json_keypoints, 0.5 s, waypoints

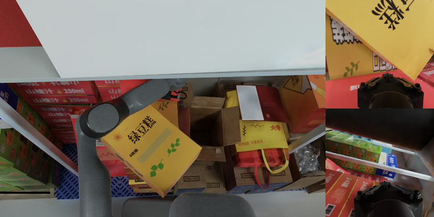R 150 -28 -130, 35 94 0, -25 9 96, 0. L 625 142 -57, 11 40 -91, -6 92 40, 0. Camera 33 57 1077, 43 0 -90, 4 -100 2
{"right": {"points": [107.9, -140.1, -130.8, 152.1, -28.5, -139.9, 147.1, -26.7, -120.6]}, "left": {"points": [611.9, 93.7, 52.0, 624.9, 150.8, -53.2, 626.0, 132.5, -61.1]}}

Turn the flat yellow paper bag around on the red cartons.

{"right": {"points": [115.7, -90.1, -103.1, 170.9, 16.8, -107.5, 166.7, 17.9, -88.0]}, "left": {"points": [612.1, 93.7, 52.0, 625.0, 151.0, -53.1, 626.1, 132.6, -61.0]}}
